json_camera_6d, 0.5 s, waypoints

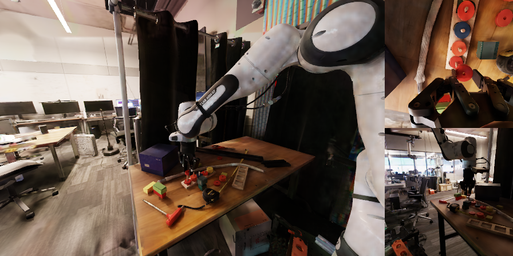R -20 219 654, 2 97 22, 68 15 -72, 36. Camera 457, -3 -97 -24
{"arm": {"position": [-0.020, 0.219, 0.654], "rotation": [0.733, -0.164, 0.660, 0.680, 0.153, -0.717], "gripper": 0.036}}

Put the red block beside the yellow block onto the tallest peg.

{"arm": {"position": [-0.027, 0.222, 0.664], "rotation": [0.737, -0.184, 0.651, 0.676, 0.162, -0.719], "gripper": 0.000}}
